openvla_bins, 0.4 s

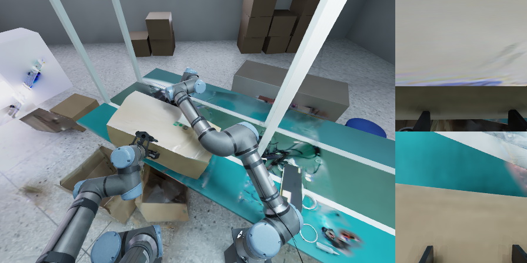R -178 -110 1096, -45 81 38, 89 43 14, 88. L -266 99 881, 0 3 100, 93 36 -1, 88. Camera 989, -1 -66 -75

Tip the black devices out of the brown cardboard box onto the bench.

129 124 112 131 109 127 255 145 127 111 131 110 127 255
